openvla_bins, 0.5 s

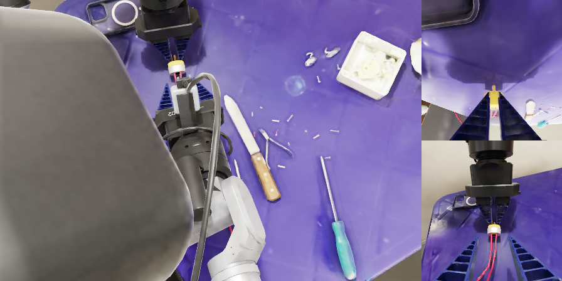R -55 -104 948, -22 -78 58, 97 -22 8, 49. L -73 -166 1035, 8 56 83, 98 -17 3, 14. Camera 1028, 0 -16 -99

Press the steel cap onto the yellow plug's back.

130 135 118 128 128 128 123 128 129 135 128 128 128 0
